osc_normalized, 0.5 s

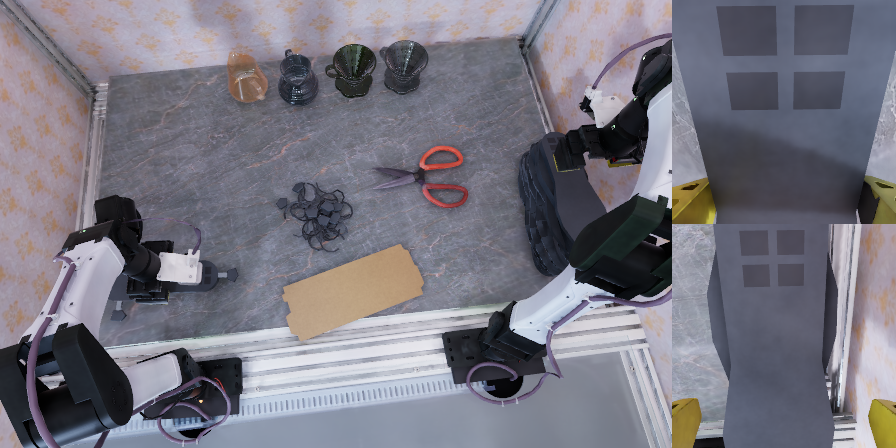R 291 -490 201, 1 -4 -100, -6 -100 4, 80. L 210 348 53, 0 0 -100, -100 8 0, 65. Camera -4 3 878, 33 -2 -94, -11 -99 -2

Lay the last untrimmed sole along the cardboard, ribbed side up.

[-0.001, 0.001, -0.003, -0.001, 0.004, -0.002, -0.75, -0.003, -0.002, 0.000, 0.000, 0.000, 0.000, 0.46]
